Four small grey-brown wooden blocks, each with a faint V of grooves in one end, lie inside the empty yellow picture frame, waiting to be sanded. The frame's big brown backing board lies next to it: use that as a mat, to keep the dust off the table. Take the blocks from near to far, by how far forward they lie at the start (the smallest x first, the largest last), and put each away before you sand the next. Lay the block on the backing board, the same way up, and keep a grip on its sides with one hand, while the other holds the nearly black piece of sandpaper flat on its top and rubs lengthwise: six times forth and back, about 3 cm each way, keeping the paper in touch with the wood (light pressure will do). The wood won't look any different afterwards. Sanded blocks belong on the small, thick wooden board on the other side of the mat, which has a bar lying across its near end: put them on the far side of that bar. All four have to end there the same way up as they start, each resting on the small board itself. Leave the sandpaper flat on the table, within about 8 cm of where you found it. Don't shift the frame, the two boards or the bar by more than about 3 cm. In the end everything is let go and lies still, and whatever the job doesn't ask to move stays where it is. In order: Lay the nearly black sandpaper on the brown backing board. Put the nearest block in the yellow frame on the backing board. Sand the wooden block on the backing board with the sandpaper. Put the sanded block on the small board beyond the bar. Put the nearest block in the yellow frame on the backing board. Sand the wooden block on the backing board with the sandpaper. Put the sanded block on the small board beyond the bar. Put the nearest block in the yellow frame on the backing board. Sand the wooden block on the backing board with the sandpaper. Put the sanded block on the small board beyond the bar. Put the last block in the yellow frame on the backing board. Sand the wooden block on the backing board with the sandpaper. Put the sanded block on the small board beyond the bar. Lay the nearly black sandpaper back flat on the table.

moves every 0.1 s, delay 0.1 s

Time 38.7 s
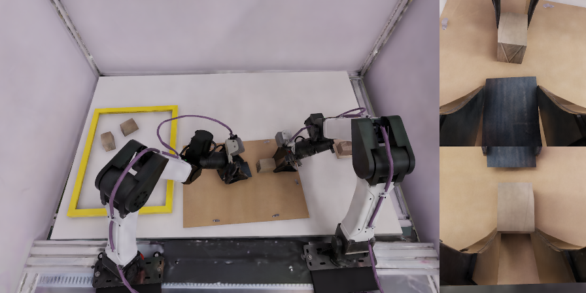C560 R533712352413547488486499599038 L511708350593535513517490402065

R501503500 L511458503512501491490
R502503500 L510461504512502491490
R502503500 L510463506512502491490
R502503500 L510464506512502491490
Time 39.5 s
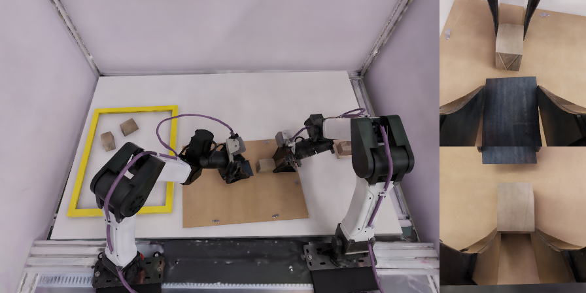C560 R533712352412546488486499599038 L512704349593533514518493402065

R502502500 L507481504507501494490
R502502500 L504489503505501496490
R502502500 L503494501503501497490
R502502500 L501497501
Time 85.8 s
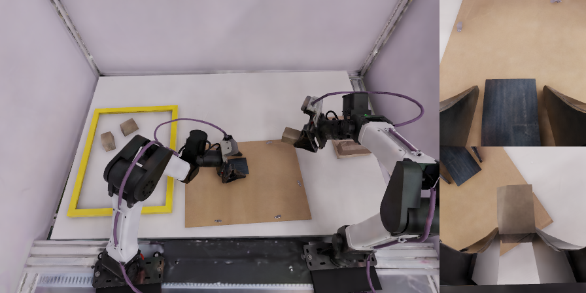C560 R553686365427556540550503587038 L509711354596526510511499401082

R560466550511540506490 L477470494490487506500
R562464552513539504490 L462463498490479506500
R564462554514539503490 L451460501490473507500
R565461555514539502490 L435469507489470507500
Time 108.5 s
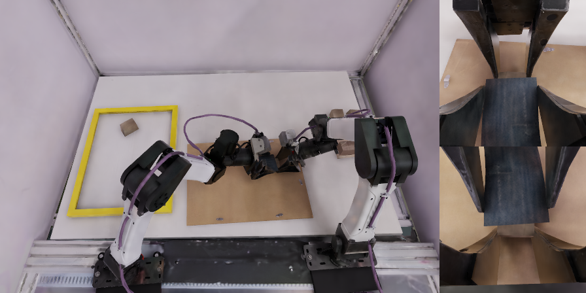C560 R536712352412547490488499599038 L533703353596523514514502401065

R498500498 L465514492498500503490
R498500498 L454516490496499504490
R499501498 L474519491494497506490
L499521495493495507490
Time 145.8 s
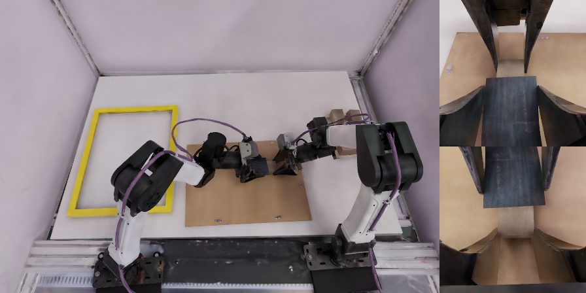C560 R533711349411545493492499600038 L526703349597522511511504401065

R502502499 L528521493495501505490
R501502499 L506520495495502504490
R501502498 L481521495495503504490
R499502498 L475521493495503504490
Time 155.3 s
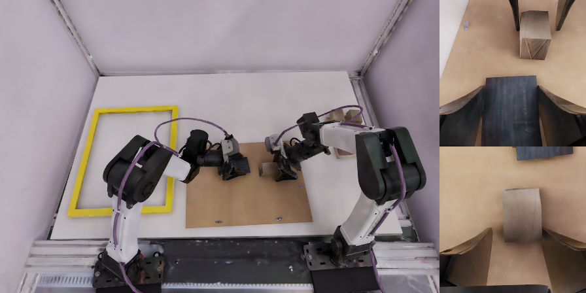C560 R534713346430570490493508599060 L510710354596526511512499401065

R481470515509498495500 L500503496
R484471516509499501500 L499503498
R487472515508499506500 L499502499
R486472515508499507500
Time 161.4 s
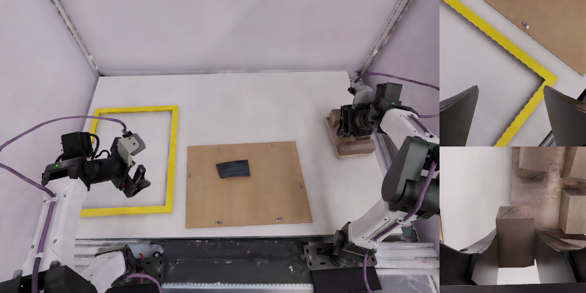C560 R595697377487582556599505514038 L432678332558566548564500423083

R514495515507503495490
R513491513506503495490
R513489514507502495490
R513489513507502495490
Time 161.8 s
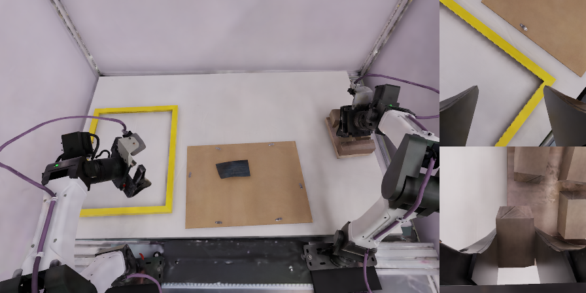C560 R596699378489581557599505513038 L433678332559565548564499423083

R513489513507502495490
R511490511506502495490
R509492508504502496490
R506493505503501498490
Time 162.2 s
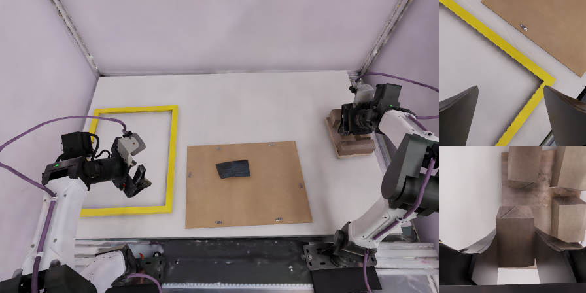C560 R598698380492579560599501512038 L433678332559565548564499423083

R503494503
R502495502
R500495502
R499495502
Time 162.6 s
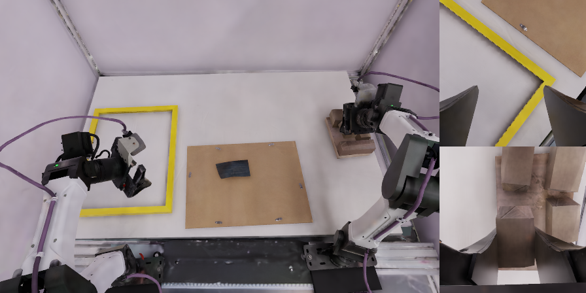C560 R599697381494579561599500510038 L433678332559565548564499423083

R499496502
R499496502
R499496502
R499496502
R499496501
R499497501
hold
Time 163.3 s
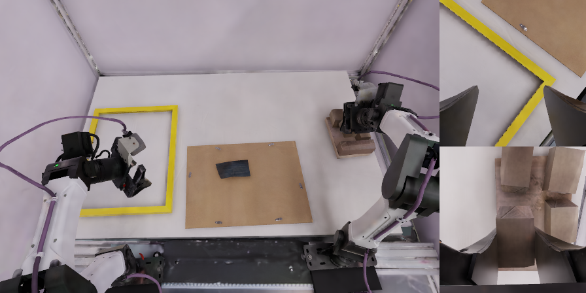C560 R599697382494578562599500510038 L433678332559565548564499423083

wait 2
R498500499
R498500499
R498500499
R499501501
R499502503501500500490
R500506504
R501510506502500499490
R502517506
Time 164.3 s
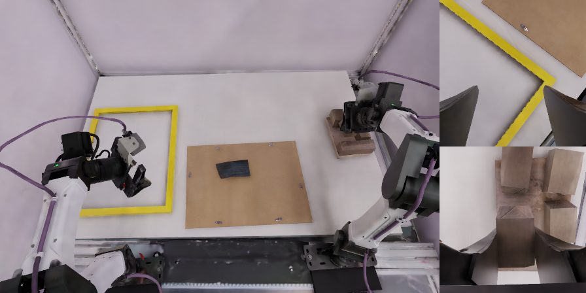C560 R599696382494578562599500510038 L433678332559565548564500423083

R502525505
R501534501
R500544496
R498547492495500502490
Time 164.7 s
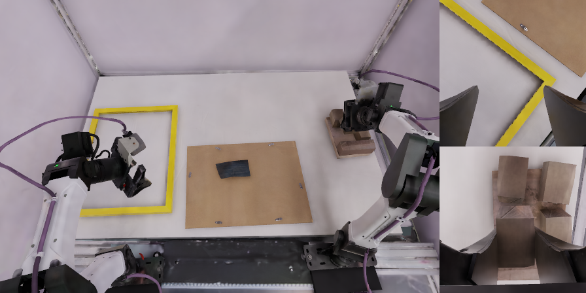C560 R600697385495575566599498510038 L433678332559565548564499423083

R497544490494500502490
R497534492496500501518
R497526494497500501518
R498521494497500501518
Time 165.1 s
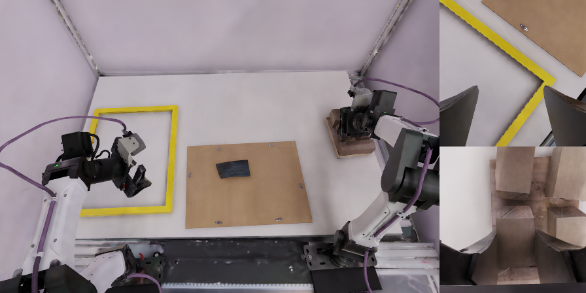C560 R600705384494577564599499510053 L433678332559565548564499423083

R499520494497500501500
R498520493496500501500
R497520493496500501500
R497519492496500501500
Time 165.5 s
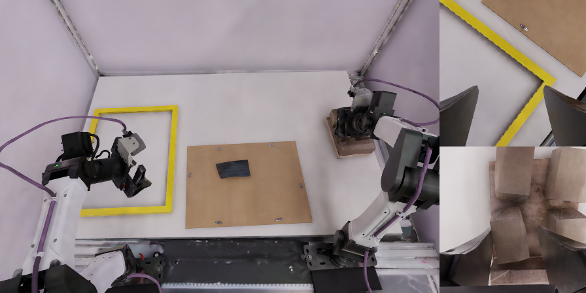C560 R600705384494576564599499510055 L433678332559565548564499423083

R499514494497500501500
R500505497
R500485499499500500500
R497468497497500501500
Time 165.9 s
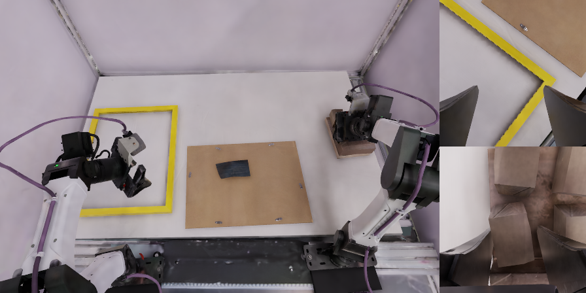C560 R599709382494578562599500511055 L433678332559565548564499423083

R497456495496498500500
R497444494496497499500
R493435493497489495500
R487432488496481493500
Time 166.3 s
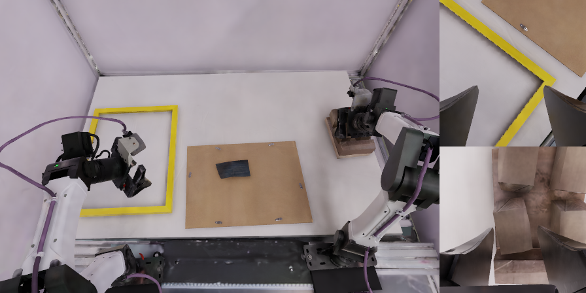C560 R599702381492581558599501511055 L433678332559565548564499423083

R470443483494475489500
R453454478492471486500
R437471472491469485500
R433481470490470485500
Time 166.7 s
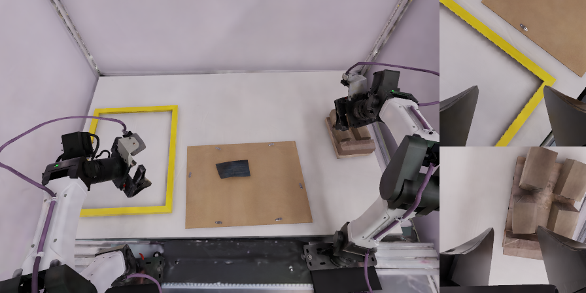C560 R591689380487584553594494533055 L433678332559565548564499423083

R436486471491472485500
R439488472491473484500
R440492473491473484500
R441494475491473484500
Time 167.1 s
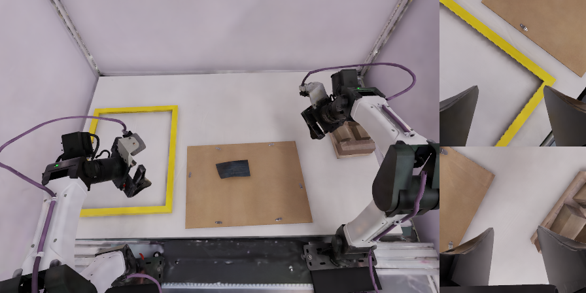C560 R567689372481591538577490563055 L433678332559565548564499423083

R441497477491473485506
R442504478490473484506
R443510476489472484510
R444512475490472484507
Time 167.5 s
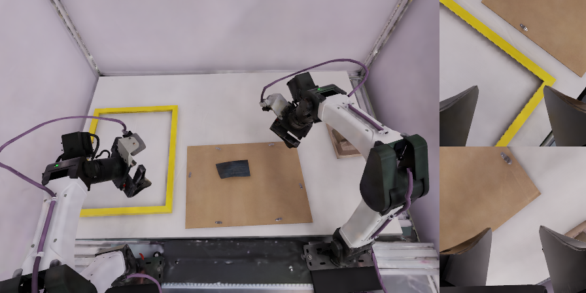C560 R543692365483596522549489586062 L433678332559565548564499423083

R446511475490471484512
R446511475490471484508
R447511475490471483512
R448513474490471483507
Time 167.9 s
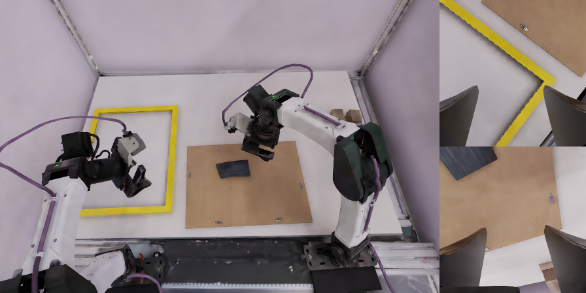C560 R525698359488599510523493597074 L433678332559565548564499423083

R452513478492475485510
R455511483494478488505
R475503490496486491500
R493495494498492493500
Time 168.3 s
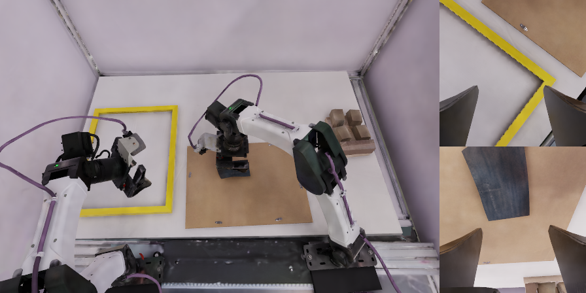C560 R505706354495600500497499600084 L433678332559565548564499423083

R508489496499497494500
R510486497500498495500
R509486499501499496500
R508486500501499496500
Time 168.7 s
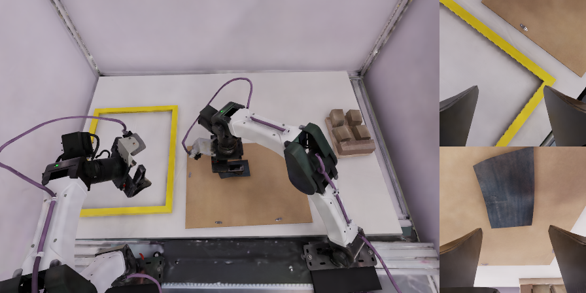C560 R503707352498600498493501600084 L433678332559565548564499423083

R507488500501499496500
R505489500
R504494499
R503497498
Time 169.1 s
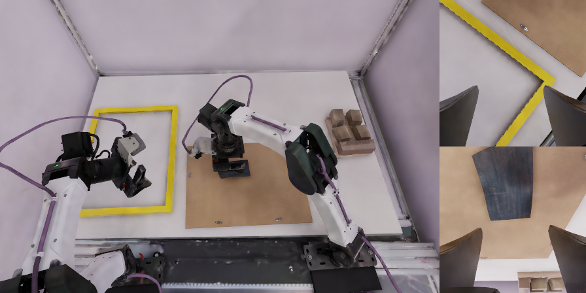C560 R505704353502600499492501600084 L433678332559565548564499423083

R501498499
R499498500
R498498500
R498498500
R498499500
R498498500
R498499500
R499499500
R499499501
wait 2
R495509500502500502500
R492518500503500503500
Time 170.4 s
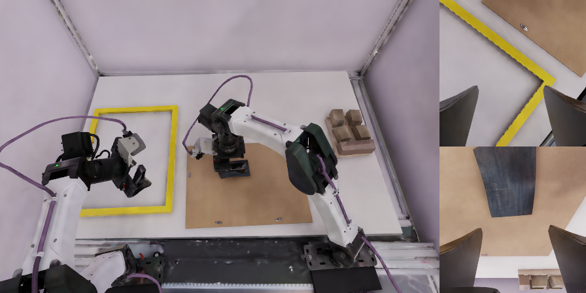C560 R505704352502600499492501600084 L433678332559565548564499423083

R493520499502501503500
R495524496
R496523496
R498523495500500500500
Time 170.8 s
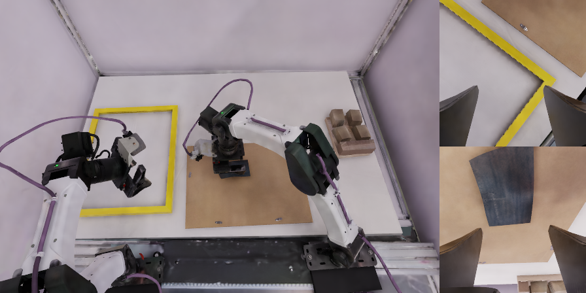C560 R504708353500600501491499600084 L433678332559565548564499423083

R499518495
R499516495499501499500
R501516494
R503517493498501497500
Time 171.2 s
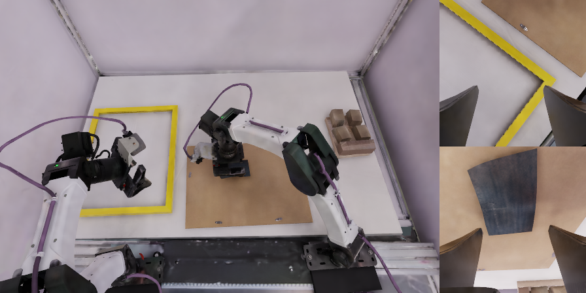C560 R504711353499600502491498600084 L433678332559565548564499423083

R505520492497501497500
R505520492497501496500
R505520491496501496500
R504518492497501496500
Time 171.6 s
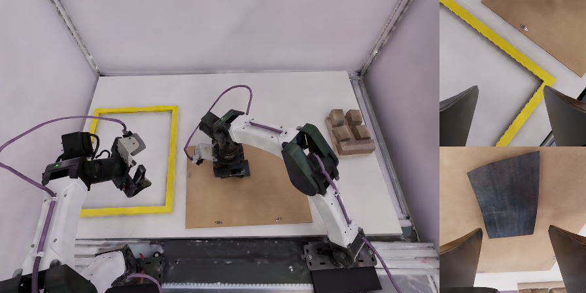C560 R504712352499600502491498600084 L433678332559565548564499423083

R504517492497501497500
R504517492497501496500
R504517492496501496500
R504516492497501497500
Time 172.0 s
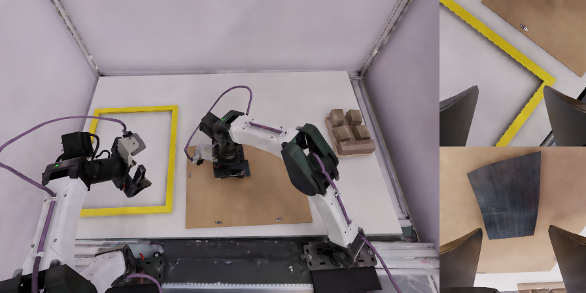C560 R504713352499600502491498600084 L433678332559565548564499423083

R504515493497501497500
R504515494497501497500
R502510497498501498500
R501506499
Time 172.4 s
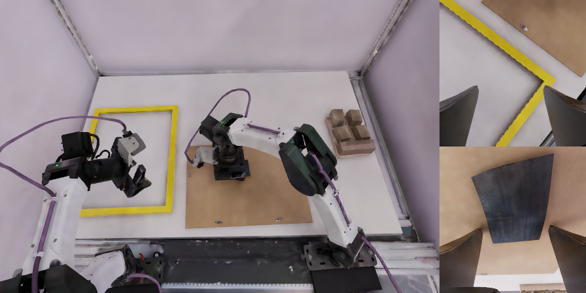C560 R505715351501600500491500600084 L433678332559565548564499423083

R501504499
R501504499
R501504499
R501504499
R501504499
R501504499
R501503500499500499490
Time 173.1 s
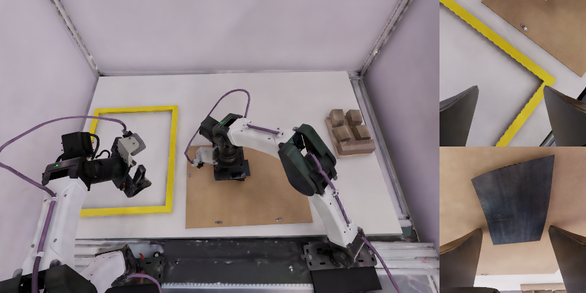C560 R505716351502600501492500600084 L433678332559565548564499423083

R501503500499500499490
R501503499498500499483
R501503498498500500489
R500502498498500500483
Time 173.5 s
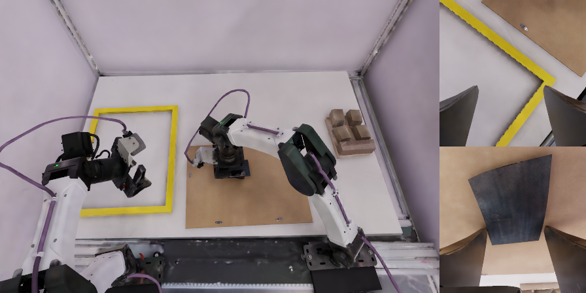C560 R505716351502600501492499600070 L433678332559565548564499423083

R500502498498500500490
R501502497497500500460
R502501496497500499460
R504492495496500498460
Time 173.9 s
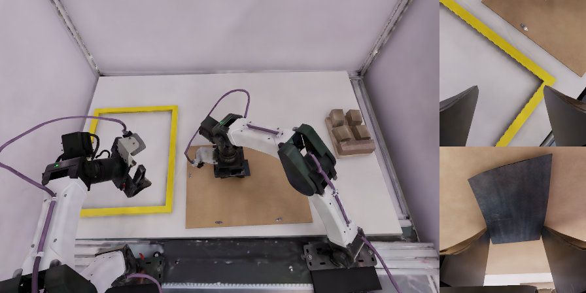C560 R505716351502600501492499600065 L433678332559565548564499423083

R504482494496500498490
R505474494496502499490
R506466494497505499490
R506457495499516501490
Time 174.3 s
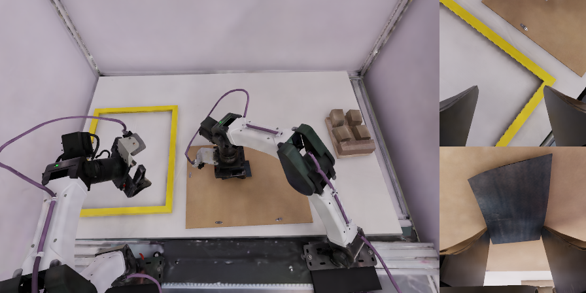C560 R507715350505600498492502600065 L433678332559565548564499423083

R506450497502526503490
R514449497503536504490
R520447496505543505490
R532450496507547507490
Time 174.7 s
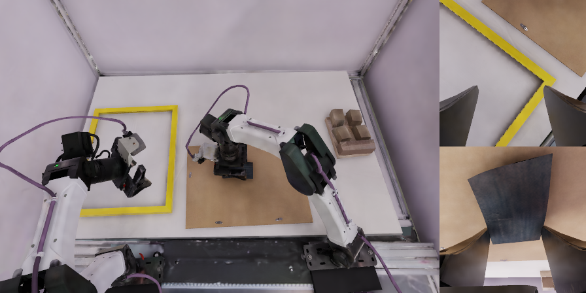C560 R509710347508600495513504599065 L433678332559565548564499423083

R542458494508548507490
R549470488506548506490
R547478489506548506490
R545484490506548505490
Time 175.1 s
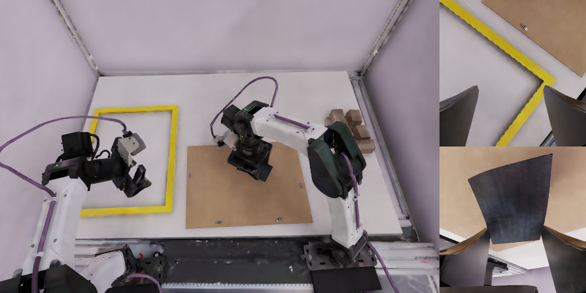C560 R523703343506600495555501583065 L433678332559565548564499423083

R544485491506547505490
R544485491507546505490
R545486491507546504490
R546487491507546503490
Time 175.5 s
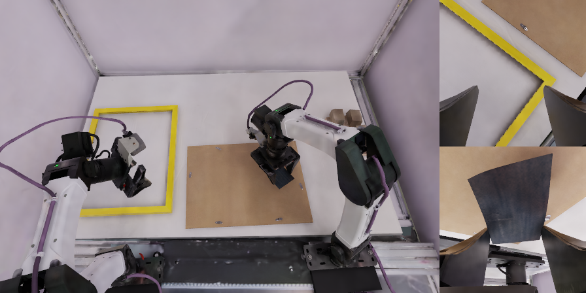C560 R541704337505600494589499545065 L433678332559565548564499423083

R546488491507545503490
R547490491507545502490
R547491491507544502490
R547495494508545502490
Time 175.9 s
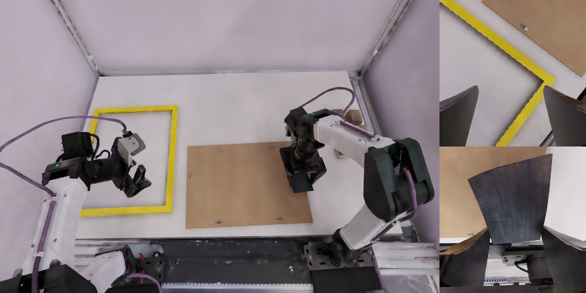C560 R555704332503600493600497507065 L433678332559565548564499423083

R547499496509545502490
R541508498509544501490
R535514501509544500490
R527517498506536500490
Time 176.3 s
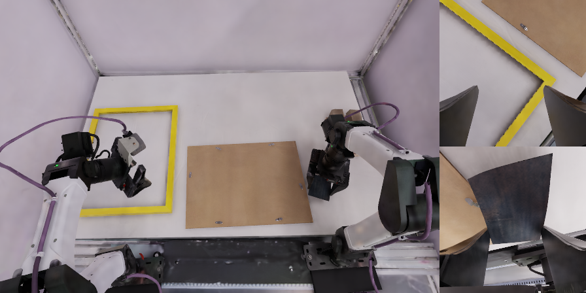C560 R571708327500600493590497456065 L433678332559565548564499423083

R523517496504529500490
R515507501505518499490
R508500505506510499490
R503494509506504499490
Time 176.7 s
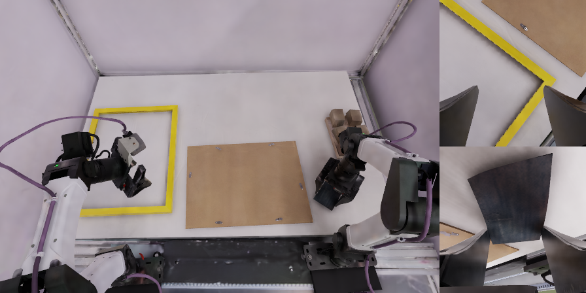C560 R576714324499600492577496437065 L433678332559565548564499423083

R502493508505502499490
R502493506505501499490
R502493506504501499490
R502493505504501499490
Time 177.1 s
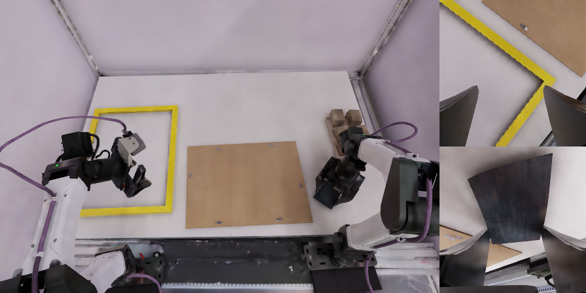C560 R576714325499600494576497435065 L433678332559565548564499423083

R502494504503501500490
R501496503
R501497502
R500499501
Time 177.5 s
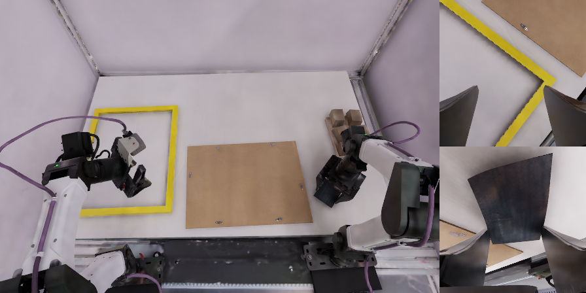C560 R576713326500600497576498435065 L433678332559565548564499423083

R501499502
R501499502
R501499502
R501499502
R500499502
R500499502
R500499502
hold
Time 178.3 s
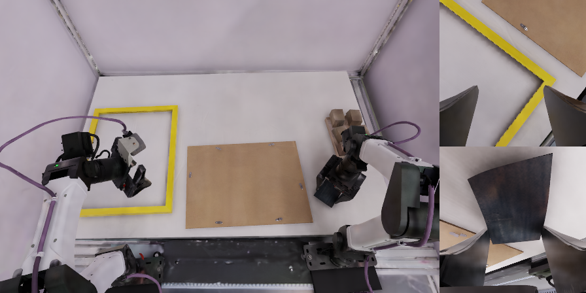C560 R576713326500600498576499434065 L433678332559565548564499423083

hold
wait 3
R500506499500499499490
R500512499
R500512499500499499521
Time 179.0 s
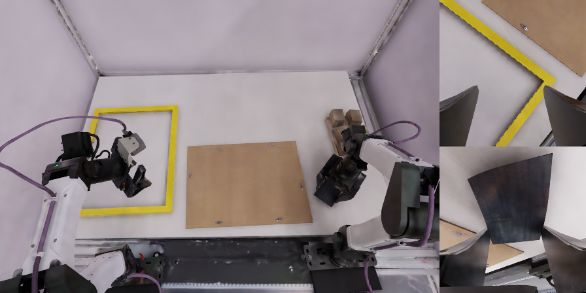C560 R577713327500600498576499434065 L433678332559565548564499423083

R499511497499499500521
R499511493498499500520
R499510491497500500500
R499510490497500500500
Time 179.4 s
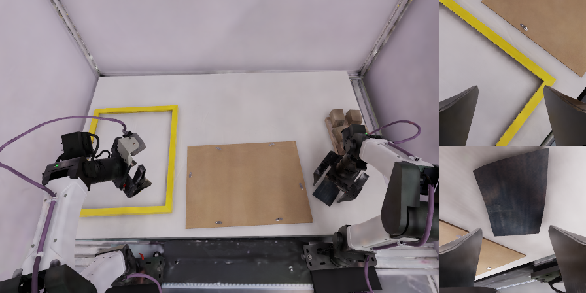C560 R577713329500600501576501434084 L433678332559565548564499423083

R498510489496500500500
R498508490496500500500
R499492491496500500500
R499475492497499500500
